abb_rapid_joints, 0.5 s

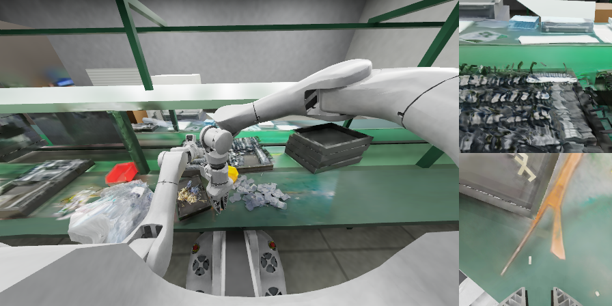R joints 14 -9 -113 -91 161 -50 -55, 120 60 57, -1 0 -100, 69 -72 -1, 18. L joints 68 -1 1 -101 0 54 0, 514 206 121, 90 -3 -44, -3 -100 2, 119. Base. Camera -234 24 570, 84 -1 -54, -3 -100 -2
T_ROB_R: MoveAbsJ [14.3,-9.5,-112.9,-91.1,161.0,-50.3,-55.1], vmax, fine, tool0;
T_ROB_R: g_MoveTo 18.1;
T_ROB_L: MoveAbsJ [67.8,-0.9,1.0,-101.2,-0.2,53.7,-0.4], vmax, fine, tool0;
T_ROB_L: g_MoveTo 119.2;
Set_base [0.0,0.0,0.0];

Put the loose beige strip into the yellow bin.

T_ROB_R: MoveAbsJ [19.6,-5.1,-119.2,-91.9,161.8,-46.0,-47.9], vmax, fine, tool0;
T_ROB_R: g_MoveTo 18.0;
Set_base [0.0,-0.1,0.0];
